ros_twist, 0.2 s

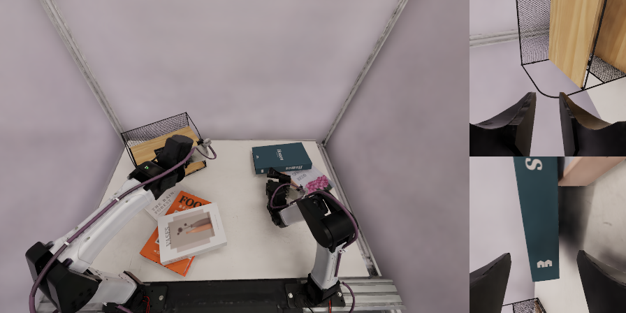R 458 -209 71, 92 -32 -23, -28 -9 -96, 71. L 391 222 308, 86 24 -46, -39 -28 -88, 27. Camera -68 1 836, 64 -4 -77, -2 -100 3

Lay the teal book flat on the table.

right_twist: {linear: {x: -0.002, y: 0.001, z: -0.004}, angular: {x: -0.01, y: 0.01, z: 0.01}}
right_gripper: {position: 0.072}
left_twist: {linear: {x: 0.000, y: 0.000, z: 0.000}, angular: {x: 0.00, y: 0.00, z: 0.00}}
left_gripper: {position: 0.028}
